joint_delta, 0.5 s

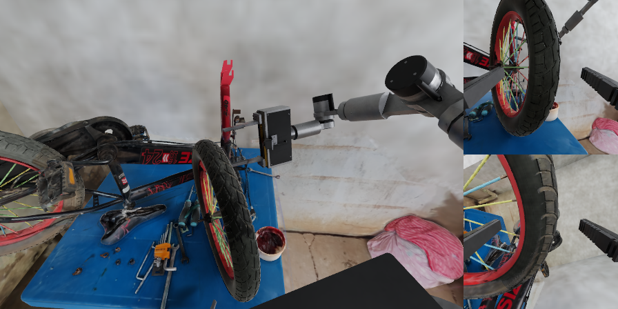R joints 4 73 -61 -41 56 -86 -12, 579 -169 402, -4 100 -2, 33 3 94, 92. L joints -38 -114 131 -75 39 -56 17, 274 -77 202, 74 -59 33, -63 -78 0, 92. Torso joints 655. Base. Head -19 38. Camera 135 -19 748, 74 -26 -62, -32 -95 0

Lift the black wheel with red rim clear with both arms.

R500507502494503511496500 L486490500519500501504500 B500500500
